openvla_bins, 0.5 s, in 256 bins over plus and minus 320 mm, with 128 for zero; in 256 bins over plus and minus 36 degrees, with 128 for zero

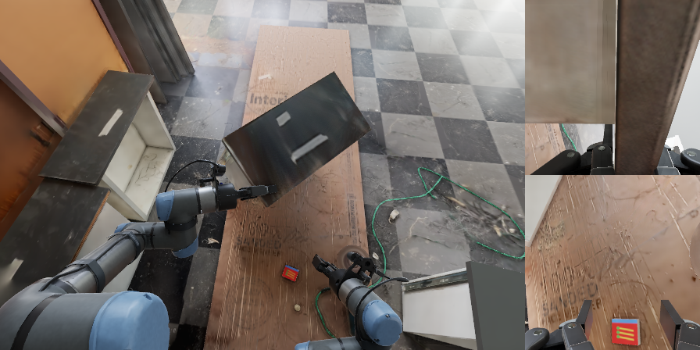R 200 285 855, -19 -12 98, 82 53 22, 61. L 27 44 789, 94 -13 30, 28 -16 -95, 23. Camera 1091, 0 -50 -87

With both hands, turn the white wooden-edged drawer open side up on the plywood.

137 124 123 136 119 135 176 128 128 128 128 128 128 0
